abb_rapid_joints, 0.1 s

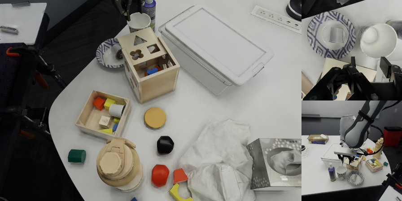R joints 29 30 -4 -126 6 157 70, 504 226 177, 1 2 -100, 78 62 2, 50. Camera 530 -327 612, 2 46 -89, 100 -6 0
MoveAbsJ [28.8,29.7,-4.4,-126.1,6.0,157.0,69.9], vmax, fine, tool0;
g_MoveTo 49.9;

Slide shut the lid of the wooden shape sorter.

MoveAbsJ [29.8,35.5,-4.1,-123.0,4.9,158.5,70.3], vmax, fine, tool0;
g_MoveTo 50.1;
